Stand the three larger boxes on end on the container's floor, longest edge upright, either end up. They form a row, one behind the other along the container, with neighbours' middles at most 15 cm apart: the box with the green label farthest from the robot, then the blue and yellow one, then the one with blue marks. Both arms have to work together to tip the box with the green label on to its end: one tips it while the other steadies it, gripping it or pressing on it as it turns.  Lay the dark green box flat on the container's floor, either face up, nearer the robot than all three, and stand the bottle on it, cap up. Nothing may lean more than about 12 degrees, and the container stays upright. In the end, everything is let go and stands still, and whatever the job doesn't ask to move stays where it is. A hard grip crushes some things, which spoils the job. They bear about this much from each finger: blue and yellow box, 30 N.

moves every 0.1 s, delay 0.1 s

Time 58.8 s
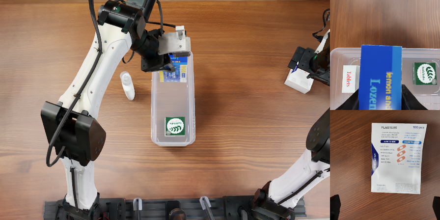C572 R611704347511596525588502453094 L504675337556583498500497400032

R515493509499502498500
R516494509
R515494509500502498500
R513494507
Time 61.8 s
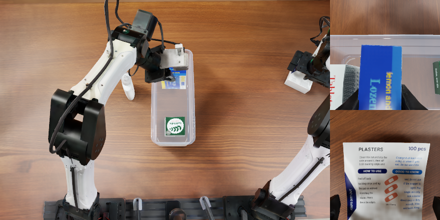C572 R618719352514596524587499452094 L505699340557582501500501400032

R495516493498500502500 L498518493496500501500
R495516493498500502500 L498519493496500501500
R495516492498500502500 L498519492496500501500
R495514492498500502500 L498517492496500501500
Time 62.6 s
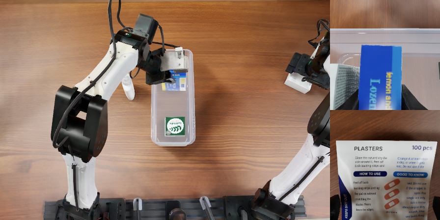C572 R618722351514596524587499452094 L505704341557582500500500400032

R495510493 L498508491497500501500
R496507495 L498505494
R497504498 L499501497
R499502499 L500500498
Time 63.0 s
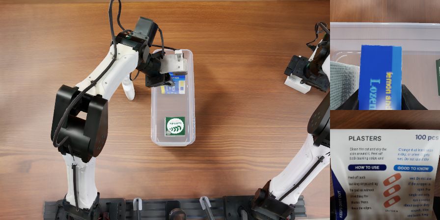C572 R617724350513597522587499452094 L505706339557582499500498400032

R499501500 L500500498
L500500498
L500500498
L499500498
L499500498
L499500498
L499500498
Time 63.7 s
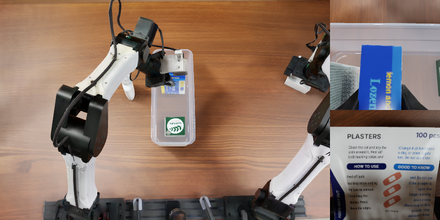C572 R617724350513597522587499452094 L505706339557582499500498400032

hold
hold
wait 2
R500500500500500500495 L499500500499499501515
R500500500500500500495 L499500500499499501515
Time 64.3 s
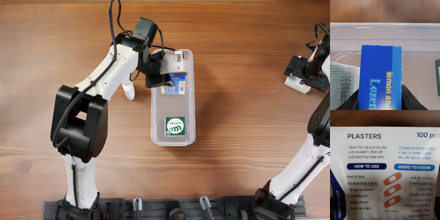C572 R617724350513597522588499452093 L505706338557582498500498400036

R500500500500500500493 L500499502500499501508
R500499500500500500493 L501498503
R500500500500500500493 L501498503
R500499500500500500493 L501497503
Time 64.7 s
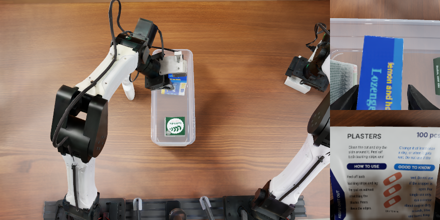C572 R617724350513597522588499452083 L504706338556583498501497400046

R500499500500500500493 L501497503
R500499500500500500493 L501497503
R500499500500500500493 L501497504
R500500500500500500493 L501497504
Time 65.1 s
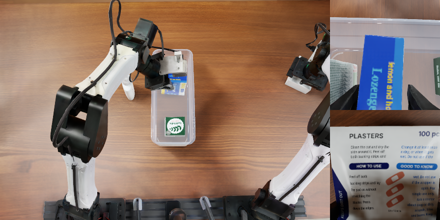C572 R617724350513597522588500452074 L504707338556583498501496400046

R500499500500500500493 L501498503
R500500500500500500495
R500500500500500500495
R501499500500500500506
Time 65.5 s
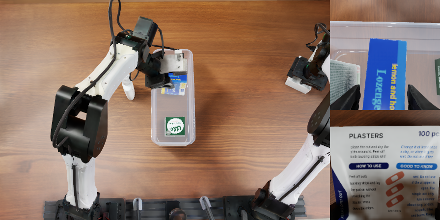C572 R617724350513597522588500452071 L504705339556583499501498400046

hold
L500502499
L500502499
L500502499
L500502499
L500502499
L500502499
hold
hold
hold
L500502500
L499502499
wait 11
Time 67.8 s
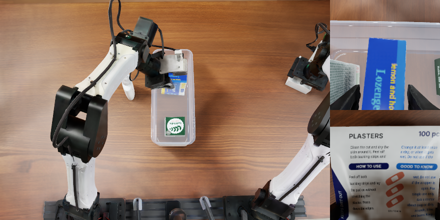C572 R617724349512597522588500452071 L504706339556583498501497400047

hold
R498487500 L501497502
R497473500 L502494503
R485469496507497498500 L503487504
R474466495515495496500 L504479507
R465467487516493496500 L504474510504500498500
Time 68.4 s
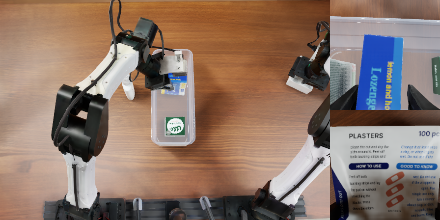C572 R616721348513596524588500452071 L504706338555583496501494400047

R456472484515492498500 L503470509504500498500
R454479482515491498500 L503467506
R455484480514492499500 L504464506503500498500
R455484480514492499500 L504463502502499498500
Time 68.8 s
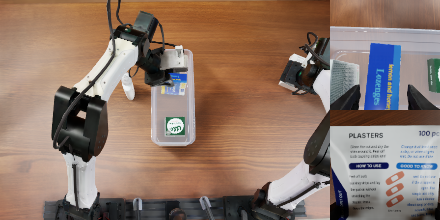C572 R605713344515590542591504459071 L504700338555583496501494400047

R455483480514493499500 L505463496500498498500
R457484480514493499500 L506464493499498497500
R457484480514493499500 L509461490499497496509
R458486479514493499500 L511458487499497496509
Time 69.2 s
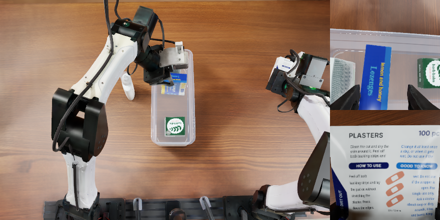C572 R592707340513581558595507469071 L503696336554584492503488401049

R459487479513494499500 L512456485499497495505
R460488479514494498500 L512452484500497495506
R461488478514495498500 L512451483499496495505
R464490477513496498500 L512453483499496495500
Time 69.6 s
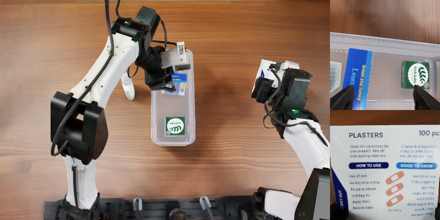C572 R578702335508569572597510480071 L505691331554583486506480402059

R466489478513496498500 L512454483499496494505
R466489478514497497500 L511455482499496494505
R468491478514497497500 L510455482499496495500
R470492477514498497500 L511454481498496495506
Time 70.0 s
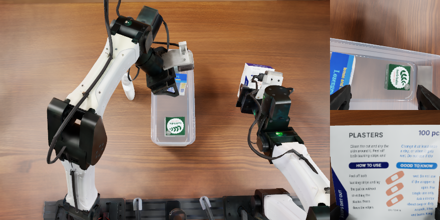C572 R564697330502556583599510491071 L506685325555582482510472404065

R471492477514498497500 L511454481498496495506
R473492478513499497500 L510456481499496494500
R474492478513499497500 L509459483500497494500
R474492478514499497500 L508461484500497495500
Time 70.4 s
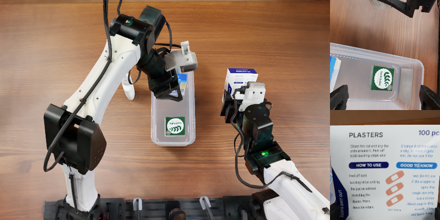C572 R551693325496541591600508501071 L508679319556580478513466407070

R476493478514500497500 L508464485500498495500
R478494478513500496500 L508468490502498495500
R478495478513500495500 L506471493504499495500
R479497479512500494500 L505472495504500496500
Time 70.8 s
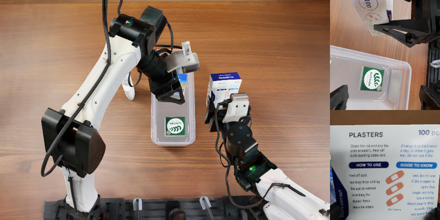C572 R537686319488523596599507511071 L509676316557579476515461409070

R479499481509501493500 L505473495505500496500
R478498484508502492500 L505475497505500495500
R480496486507503493500 L505477496505500496500
R480492491505504495500 L504479497504500496500
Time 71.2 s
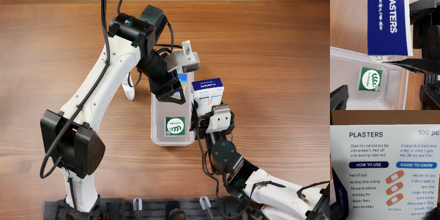C572 R525684314483512598599502517071 L509674316557578476515461409070

R481486496504505498500 L503485498503500497500
R483483499503504500500 L501494499
R488487499503504500500
R490490498502503500500 L500502499
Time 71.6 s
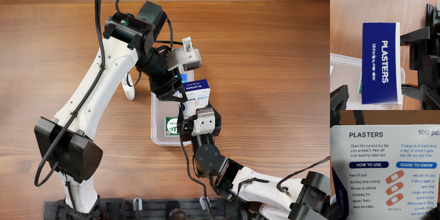C572 R518682313484510598599498516071 L510669315560577479514464408070

R491492498 L500502499
R492491498 L500502499
R494493498 L499502500
R494494497 L499502500
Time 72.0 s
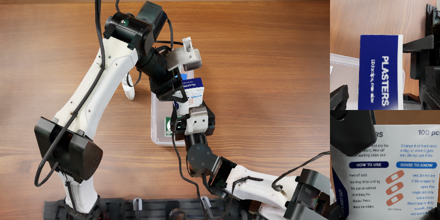C572 R513679313485509598599498515071 L510669315560577479514464408070

R495495497 L500502500
R495494497
R495495498 L499502500
R497495498 L499502500500500501495
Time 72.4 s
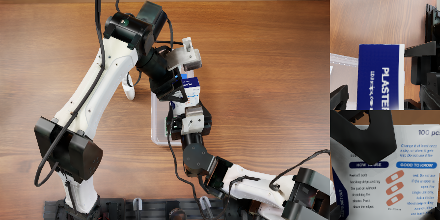C572 R511678313485509599599497515071 L510669315560577479514464408070

R499497497 L499502500500500501495
R501497497 L499502500500500501493
R501498497 L499502500500500501493
R501497497 L500502500500500501493
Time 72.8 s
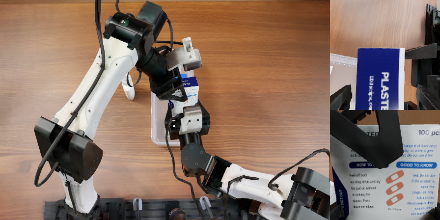C572 R510678313486509599599497515071 L510669315560577479514464408062

R501497497 L499502500500500501493
R501497498 L499502500500500501493
R501498498 L499502500500500501493
R501498499 L499502500500500501493
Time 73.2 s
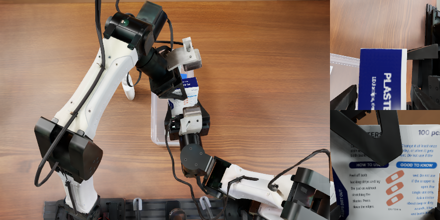C572 R510678313486509599599497514071 L510669315560577479514464408053

R501498499 L500502500500500500493
R501498500 L500501500500500500493
R500498500 L500500500500500500493
R500497500 L499500501500500500493
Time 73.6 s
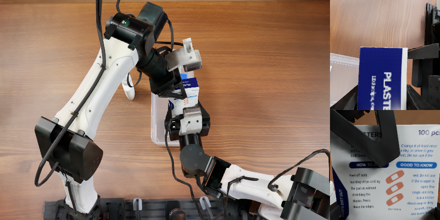C572 R510678313487509599599496513071 L510669315560577479514464408041

R500498500 L499501502500500500493
R500498499 L499500502500500500495
R500498499 L499500502500500500495
R500498500 L499500502500500500506
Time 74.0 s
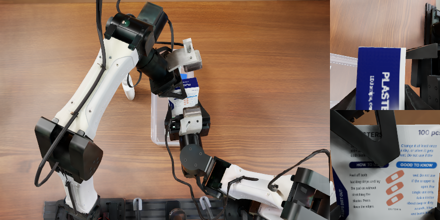C572 R510678313487509599599496513071 L510669315560577478514464408039

R500498500 L499500502
R500498500
hold
hold
L501502501
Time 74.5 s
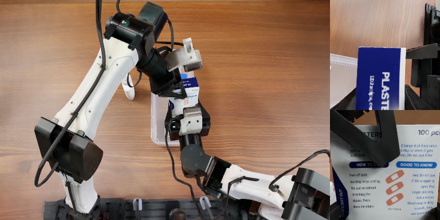C572 R510678313487508599599496513071 L510668314560577478514464408039

L501502501
L500502501
L500502501
L500502501
L500502501
L500502501
L500502501
L500502501
L500502500
L500502500
L500502500
L500502501
L500502500
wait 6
R500500500500500500523
R499500500500500500523
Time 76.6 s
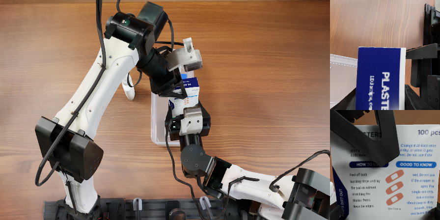C572 R510677313487508599599498514077 L510669315560577478513464408039

R500502500499500498512
R500507500499500495500 L502495499
R499506500499500495500 L502493498499498498500
R499505500499500496500 L502493498499498498500
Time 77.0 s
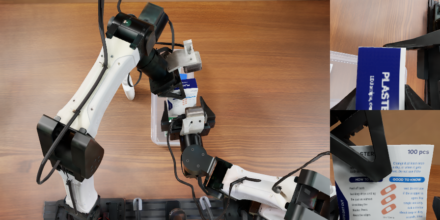C572 R510676313486507599599501514093 L509671315558579478513465407039

R500505500499500496500 L502493498
R499504500499500497500 L502493498
R499503500 L502494498
R499502500 L501494499
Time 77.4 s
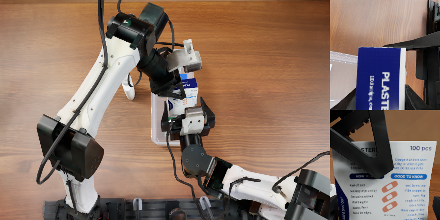C572 R510677313486508599599499514093 L510670315558578478514464408039

L501495499
L500495499
L500496499
L500496500
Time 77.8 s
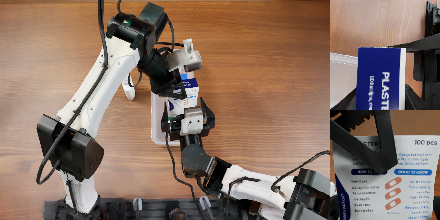C572 R510678313486509599599498514093 L510670315559578478514463408039

L500496500
L500497500
L500497500
L500498500
hold
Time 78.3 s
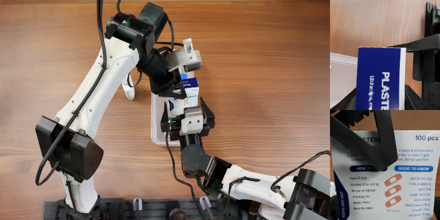C572 R510678313486509599599498514093 L510669315559577478514463408039

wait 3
R502499488 L498501502503501500500
R504498475 L497503504505502500500
R517495468500501501500 L495506504507503501500
R530496466498503502500 L493510505509504502500
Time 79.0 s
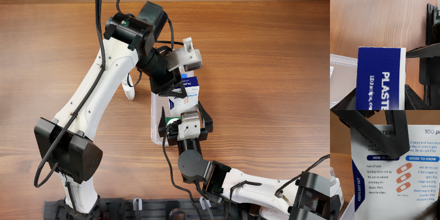C572 R509677308485509598599495516093 L510668315560577481513466407039

R532499474498504503500 L492512504507504503500
R539498488497505505500 L490513503507504504500
R546502498495505504500 L490513505508504503500
R548501501495503505500 L489513505508504503500
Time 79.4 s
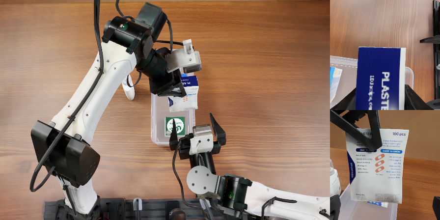C572 R518675300486513598599493515094 L510670317560578485510474404039

R545502504494502506500 L488513506508504504500
R541505504493500504500 L488514506508505504500
R538507503493499503500 L489514506508504504500
R535506503493497504500 L488514505509504504500
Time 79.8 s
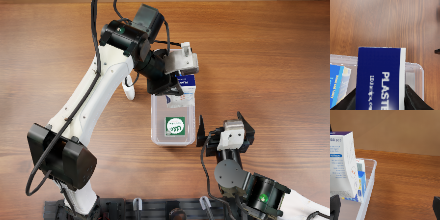C572 R536673301493518598600496508094 L508671319560580490507483402039

R534506503493496503500 L488513505509504504500
R530504502493495502500 L488513505508504504500
R527501502494493502500 L489513505507504504500
R526495503494492502500 L490513504506503504500
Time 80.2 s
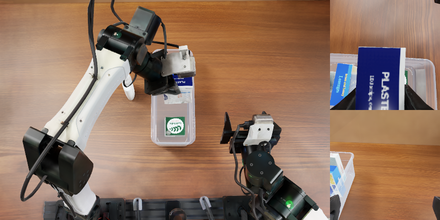C572 R553675303499527596600497502094 L507673320559580495503492400039

R523492502495490503500 L490513504505503504500
R519492502496488502500 L491511502504502504500
R517493502496486502500 L492509502502502504500
R515493503496485501500 L493509501501501504500
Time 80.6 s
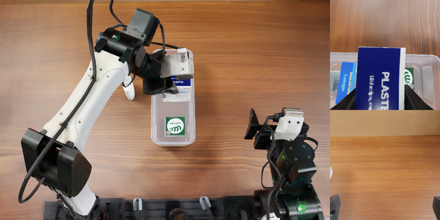C572 R570674304506535593600499494094 L506674321559581498501497400039

R514494504496484501500 L493508501501501503500
R515494504496484501500 L494508501500500503500
R518493505497485500500 L494508500500500503500
R519491506498486500500 L495507500
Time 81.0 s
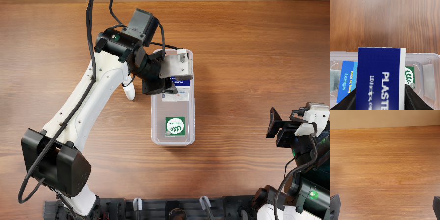C572 R581674304505543590600501494094 L505674321558581498501498400039

R519490505500488499500 L496505500
R517490504501490498500 L498502500
R514490504502492498500
R509491503502493498500
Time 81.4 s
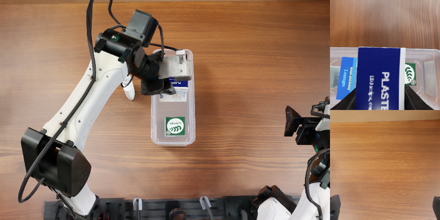C572 R591673306499549587600502500094 L504676322556583498501498400039

R508492502502495498500
R507493502502496498500
R508494501502497499500
R507494501501497500500
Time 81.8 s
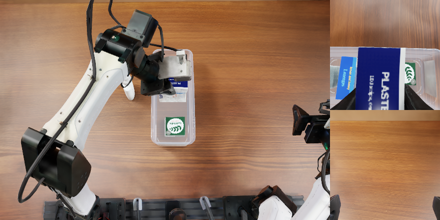C572 R595673307497550586600501503094 L504676321556583498501498400039

R506494501501497500500
R506493501502497499500
R506494501
R505494501
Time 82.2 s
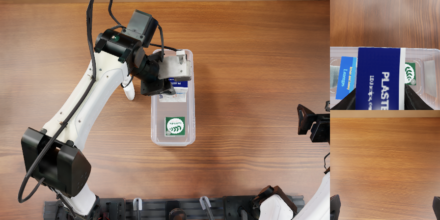C572 R598673307496553585600502503094 L504676321556583498501498400039

R502494501503498500500
R499495500
R498494500
R498494500
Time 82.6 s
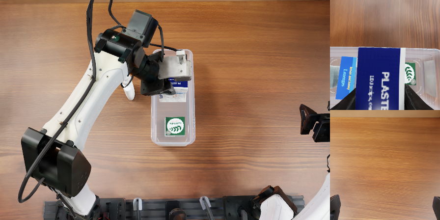C572 R599673307496553585600501504094 L504676321556583498501498400039

R499494500
R498495500
R498497500
R499498500
